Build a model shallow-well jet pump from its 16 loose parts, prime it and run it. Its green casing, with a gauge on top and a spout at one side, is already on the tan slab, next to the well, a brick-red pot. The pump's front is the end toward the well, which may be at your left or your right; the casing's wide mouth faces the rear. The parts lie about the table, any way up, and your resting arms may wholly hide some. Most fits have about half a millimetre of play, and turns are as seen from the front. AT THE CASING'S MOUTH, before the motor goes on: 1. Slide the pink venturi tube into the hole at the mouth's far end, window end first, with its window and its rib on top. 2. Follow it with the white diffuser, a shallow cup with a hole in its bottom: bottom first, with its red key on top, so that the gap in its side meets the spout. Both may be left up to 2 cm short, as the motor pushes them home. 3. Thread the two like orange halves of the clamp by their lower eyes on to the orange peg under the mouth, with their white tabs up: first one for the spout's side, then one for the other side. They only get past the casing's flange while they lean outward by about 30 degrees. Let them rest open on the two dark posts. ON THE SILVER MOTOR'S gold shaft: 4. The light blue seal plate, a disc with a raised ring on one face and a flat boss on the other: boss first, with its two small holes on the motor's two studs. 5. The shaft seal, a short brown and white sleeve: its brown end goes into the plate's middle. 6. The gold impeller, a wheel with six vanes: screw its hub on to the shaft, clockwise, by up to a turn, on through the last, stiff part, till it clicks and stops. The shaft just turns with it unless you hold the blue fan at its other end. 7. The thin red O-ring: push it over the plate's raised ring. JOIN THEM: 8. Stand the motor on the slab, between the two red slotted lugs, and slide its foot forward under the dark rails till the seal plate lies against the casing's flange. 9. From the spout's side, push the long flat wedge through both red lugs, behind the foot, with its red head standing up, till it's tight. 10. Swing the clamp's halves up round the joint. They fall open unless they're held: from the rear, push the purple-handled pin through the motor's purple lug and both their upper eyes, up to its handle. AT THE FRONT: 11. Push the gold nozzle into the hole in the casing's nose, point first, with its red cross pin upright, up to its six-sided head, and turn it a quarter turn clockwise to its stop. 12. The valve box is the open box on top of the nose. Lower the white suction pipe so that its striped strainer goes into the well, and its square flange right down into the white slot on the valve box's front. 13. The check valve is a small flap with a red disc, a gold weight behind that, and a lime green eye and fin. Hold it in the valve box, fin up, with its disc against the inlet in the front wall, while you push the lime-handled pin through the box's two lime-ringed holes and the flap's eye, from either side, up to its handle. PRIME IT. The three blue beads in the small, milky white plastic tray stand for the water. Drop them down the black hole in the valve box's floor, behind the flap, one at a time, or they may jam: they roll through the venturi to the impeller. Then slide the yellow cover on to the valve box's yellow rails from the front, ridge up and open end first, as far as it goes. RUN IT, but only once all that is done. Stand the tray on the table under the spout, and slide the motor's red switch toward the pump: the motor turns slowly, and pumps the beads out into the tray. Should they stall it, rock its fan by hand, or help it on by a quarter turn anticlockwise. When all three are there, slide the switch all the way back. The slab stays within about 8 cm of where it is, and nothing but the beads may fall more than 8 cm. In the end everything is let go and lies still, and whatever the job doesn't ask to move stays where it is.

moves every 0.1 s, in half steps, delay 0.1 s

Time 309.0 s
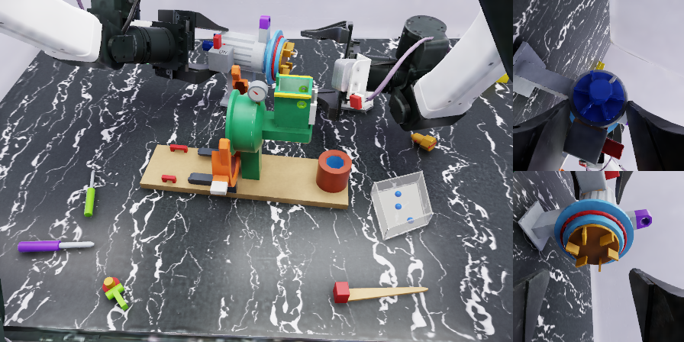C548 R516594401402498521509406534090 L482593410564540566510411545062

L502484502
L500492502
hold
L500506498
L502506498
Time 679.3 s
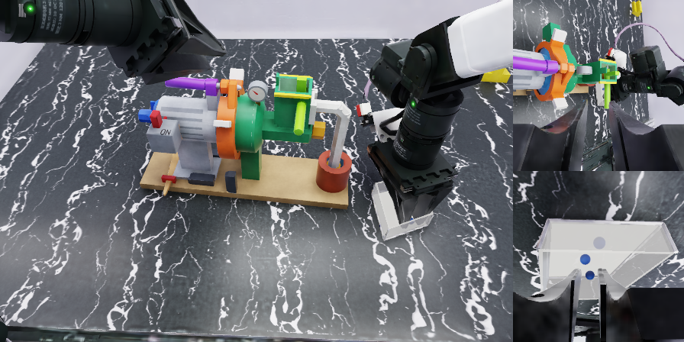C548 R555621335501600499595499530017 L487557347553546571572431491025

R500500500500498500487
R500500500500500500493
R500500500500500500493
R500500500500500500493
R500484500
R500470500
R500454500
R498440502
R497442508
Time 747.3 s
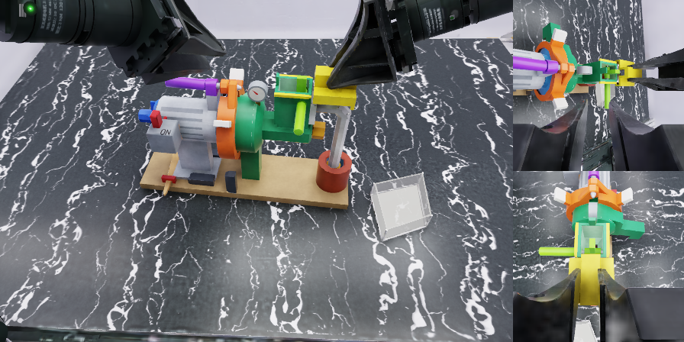C548 R520568352411543513514499599020 L487557347553546571572431491025

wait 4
R498500500
R496500500
R496500500
R494500500
R494500500
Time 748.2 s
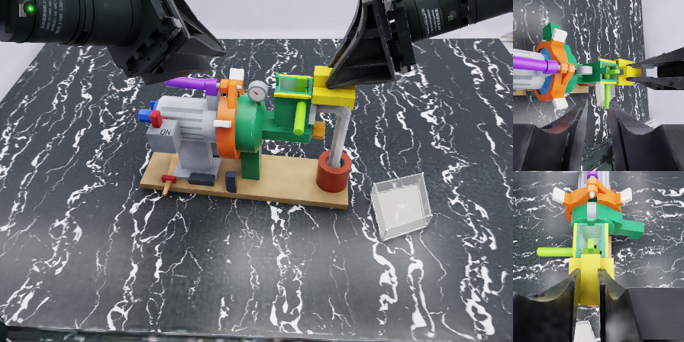C548 R520568353411543513514499599020 L487557347553546571572431491025

R492500499
R492500501
R490500501
R486500501
R484498501
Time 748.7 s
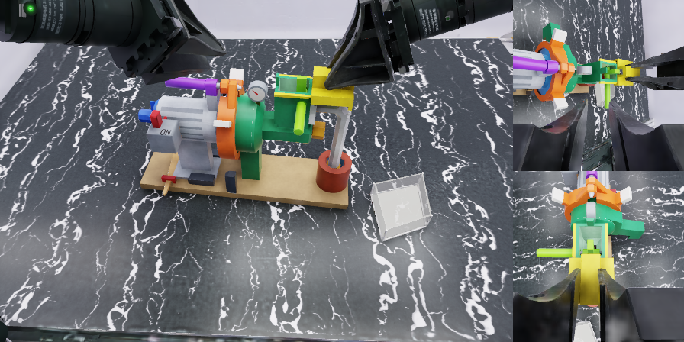C548 R520569353411544514515500599020 L487557347553546571572431491025

R482498501
R478498502
R480498502504496502490
R480496502506496502490
R480496502506494502490
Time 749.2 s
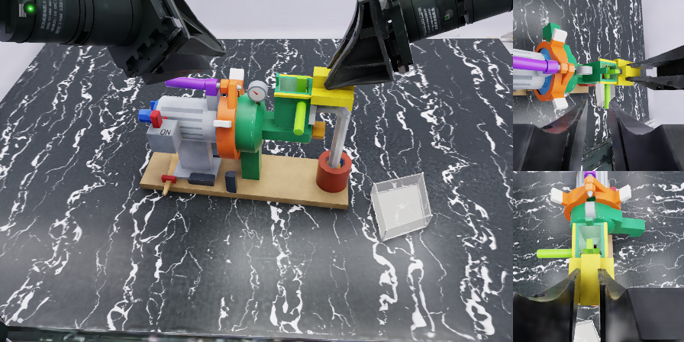C548 R520569353411544514517502599020 L487557347553546571572431491025

R480496502508494503490
R478496500508494503490
R478496500508494503490
R480496500508494503490
R480496500508494503490
R480496500508494503490
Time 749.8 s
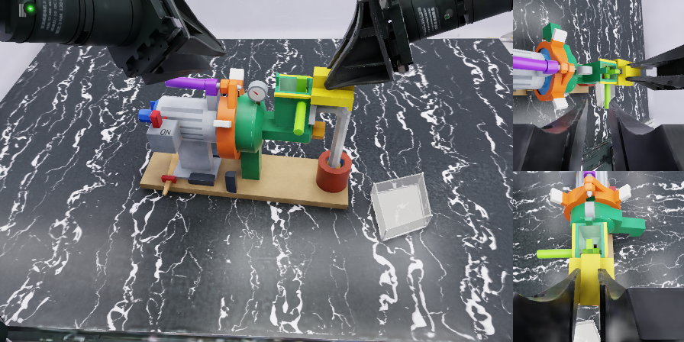C548 R520569353412544514518503598020 L487557347553546571572431491025

R478496500508494503490
R478496500508492503490
R478496500510492503490
R480496500510492503490
R484496503510494503490
R488496503510494503490
R488496503510494503490
R490496501510494503490
R492496501510494503490
R494496502510494503490
R494496500510494503490
R496496500510494503490
R498496500510494503490
R500494498510494503490
R500496498510494503490
R500496498508494503490
R500496498508494503490
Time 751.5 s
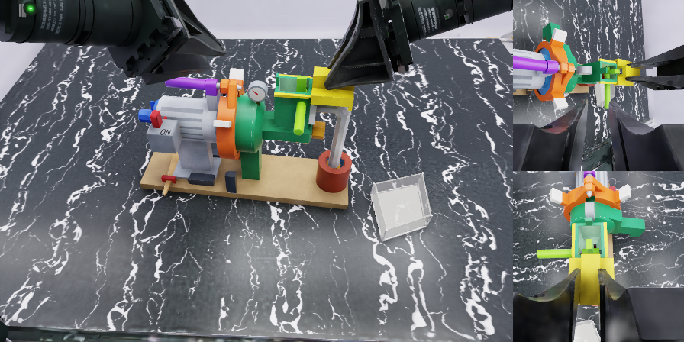C548 R520569353411544514517502598020 L487557347553546571572431491025

R500496498508494503490
R498496498508494503490
R498496498506496502490
R498496496
R498496498
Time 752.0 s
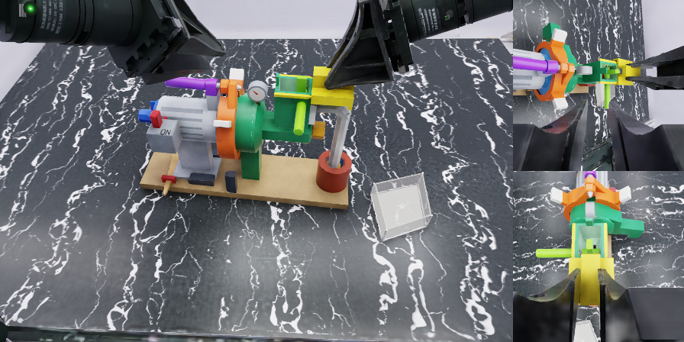C548 R520569353411544514516500599020 L487557347553546571572431491025

R498496498
R498496496
R498498498
R498498498
R498498498
hold
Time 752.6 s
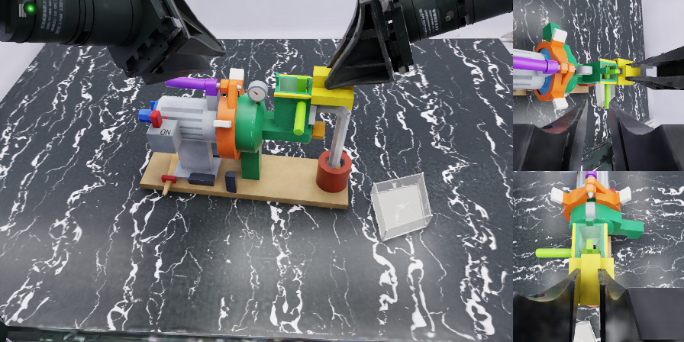C548 R520569353411543514515499599020 L487557347553546571572431491025

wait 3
R500498498
R498498498
R498498496
R498498496
R496496496
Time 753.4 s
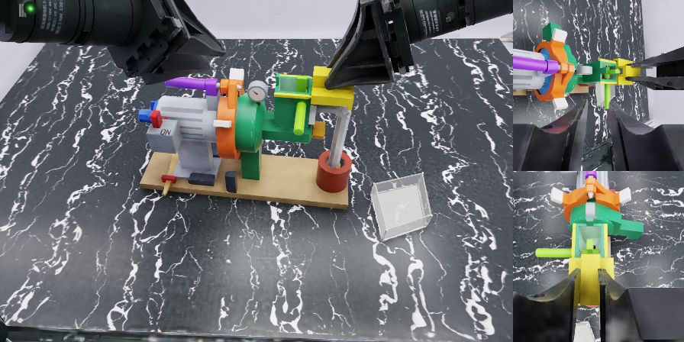C548 R520569353411543514515498599020 L487557347553546571572431491025

R496496494
R496496494
R496496494
R496496494
R496498494
R496498494
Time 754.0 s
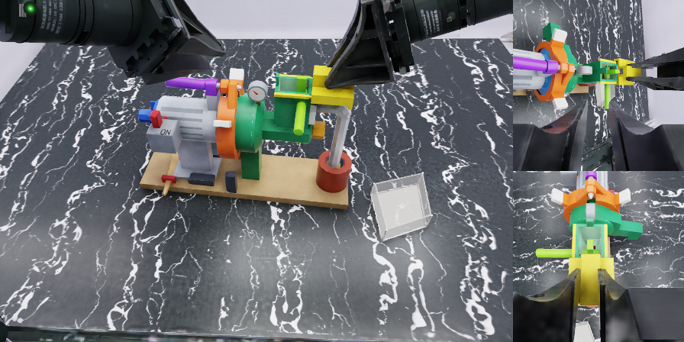C548 R520568353411542514515498599020 L487557347553546571572431491025

R496500494
R496502494
R496502496
R496504496
R496504496
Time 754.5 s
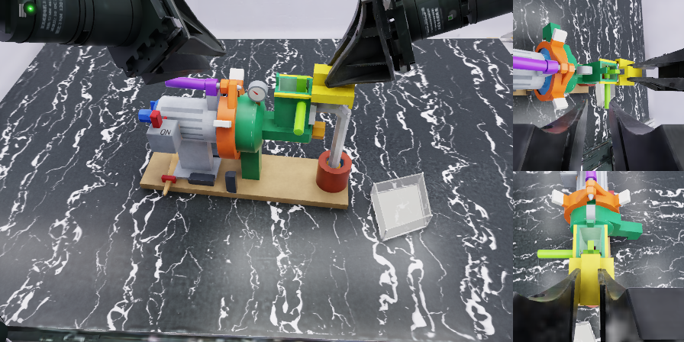C548 R520568352411543515516498599020 L487557347553546571572431491025

R496504496
R496504496
R498504496
R498504496
R498504496
R496504496
R496504496
R496504496
R496504496
R496504496
R496504496
R494504496
R498502498
hold
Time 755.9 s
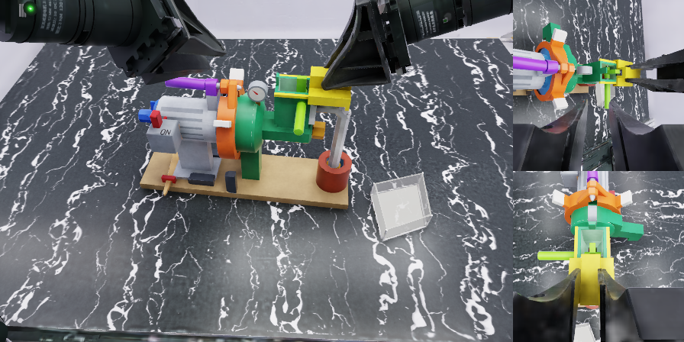C548 R519568352411543515515497599020 L487557347553546571572431491025

R502500496
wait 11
R498500498
R496500498
R492500499
R490500499
R488500499
R484500501
R482500501
R480500502
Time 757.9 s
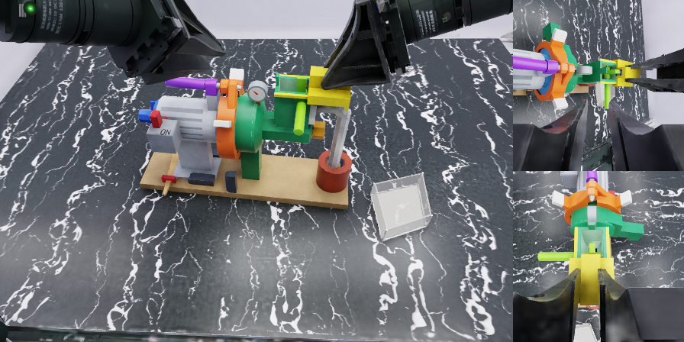C548 R519568352411543515516499599020 L487557347553546571572431491025

R478500502
R474500502
R476500502
R476500502
R478500502502494500490
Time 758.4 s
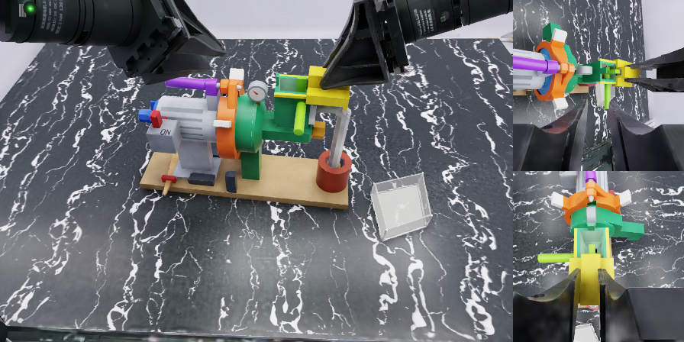C548 R518568352411543516517500598020 L487557347553546571572431491025

R478500502502494500490
R478500502502494500490
R478500502502494500490
R480500500
R490500499
hold
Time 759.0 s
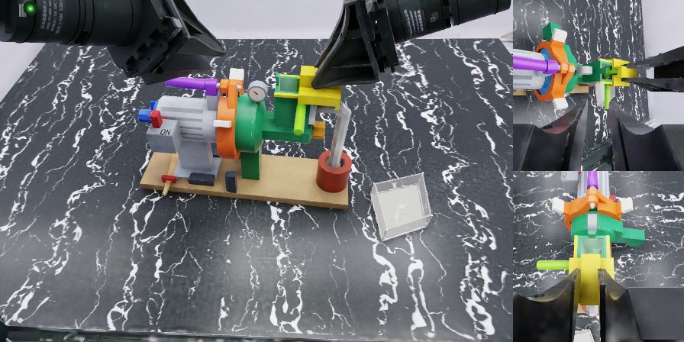C548 R516568353411543514515498599020 L487557347553546571572431491025

hold
hold
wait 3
R498500500
R494500500
R490500501
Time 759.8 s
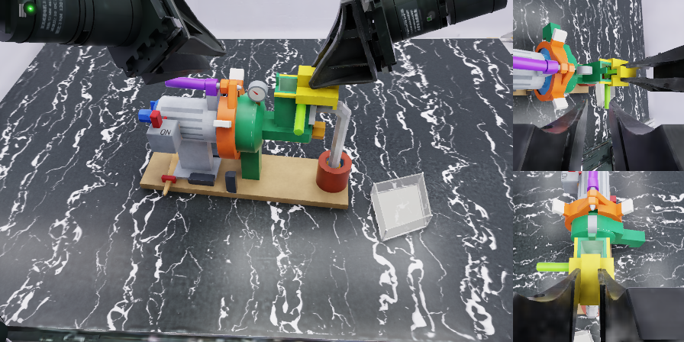C548 R515568353411543514515498599020 L487557347553546571572431491025

R488500501
R484500501
R482500503
R480500502
R478500502
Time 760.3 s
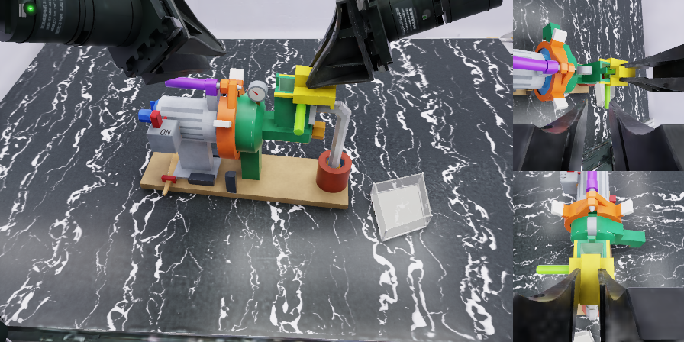C548 R514568353411544514516499599020 L487557347553546571572431491025

R478500502
R478500502
R476500502
R476500504
R474500504
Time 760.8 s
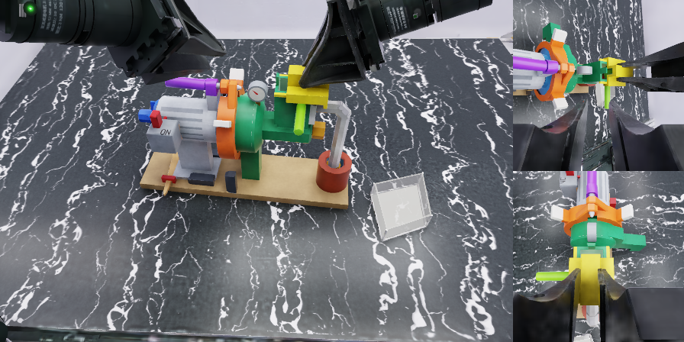C548 R512568353412544515516499599020 L487557347553546571572431491025

R474500504
R474500504
R476498504
R478498502
R482498503
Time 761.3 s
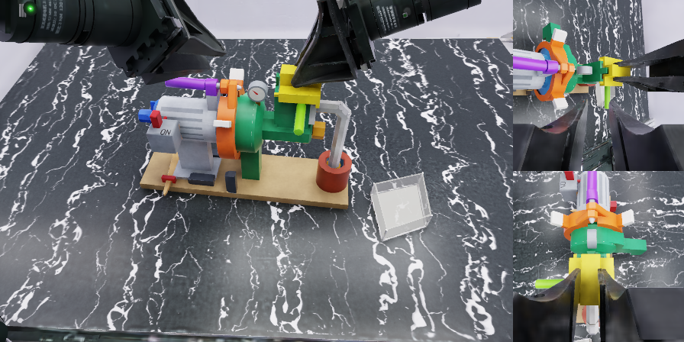C548 R510568354412544514516500599020 L487557347553546571572431491025

R482500503
R482498503
R482498503
R482498503
R482500503
R482500503
R482498503
R482500503
R482498503
R482500503
R482500503
R486500505
R490500505504498504490
R492500505504498504490
R492500505504498506490
R494500504504498506490
R496500504504498506490
R496500504504498506490
R496500504504496506490
R490500501502496506490
R484500501502496506490
R482500501502496506490
R480500502502496506490
R480500502502496506490
R480500502502496506490
R482500503502496506490
R482500503502496506490
R486500501502496506490
R492500501
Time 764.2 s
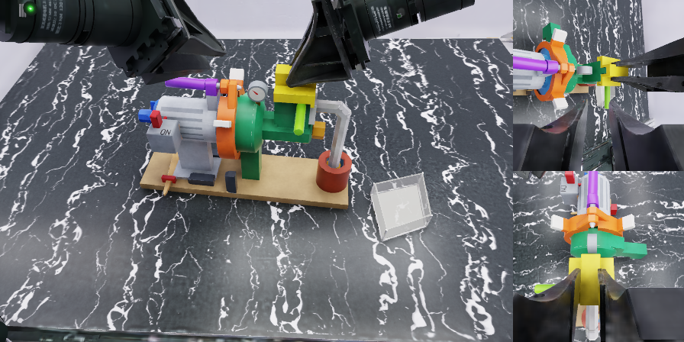C548 R508568354411544514515499599020 L487557347553546571572431491025

R492500501
R492500501
R492500501
R492500501
R492500501
R492500501
R492500501
R492500501
R492500501
R494500502
R496500502
R498500502502498502490
R502500504
R502500504502498502519
R500500504502498502519
R500500504502498502518
R509500517506504500500
R511502519506506498500
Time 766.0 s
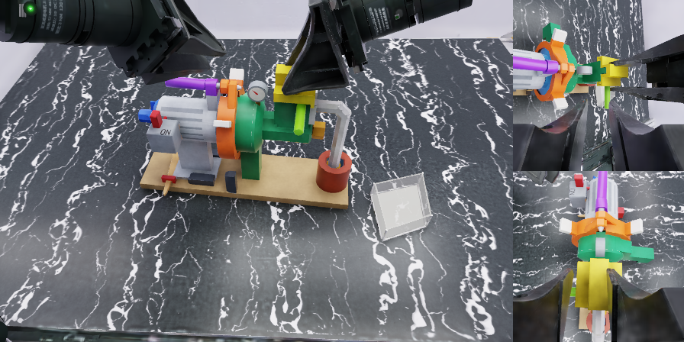C548 R507568352410543510512501599038 L487557347553546571572431491025

R511502519506506498500
R511502519506506498500
R509502519506506498500
R509502517506506500500
R521482516506506498500
R533464513504504498500
R548446506504502496500
R562432503504500494500
R578464498505494486500
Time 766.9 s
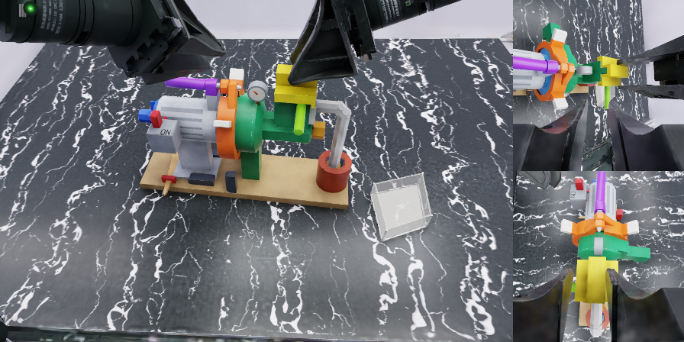C548 R510562353409541510511501599038 L487557347553546571572431491025

R589504489504488478500
R591538485500484474500
R588568483496482474494
R586578481498482474494
R580574478500482476495
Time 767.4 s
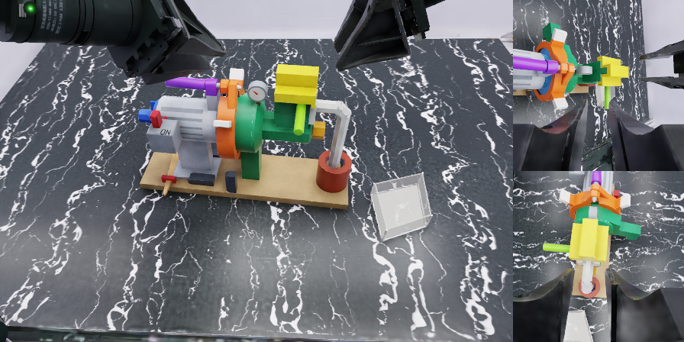C548 R525565353413549504504500600033 L487557347553546571572431491025

R578572480504480478500
R576576482504480478500
R574578484504482476500
R576584484502482474500
R576592480500482472500
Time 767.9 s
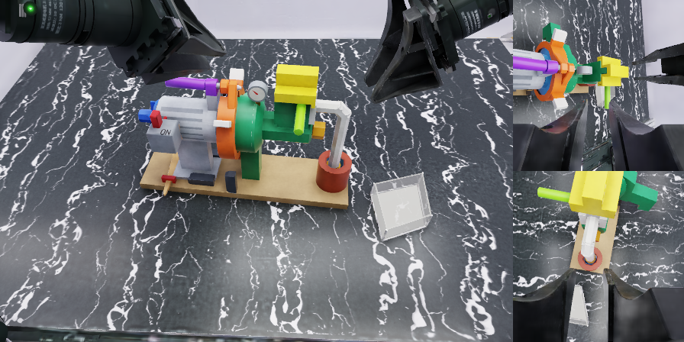C548 R535574353416554498495497600032 L487557347553546571572431491025

R576598476496482472500
R576608474494482471500
R572604472496482472500
R568598471496482474500
R556576472496486478500
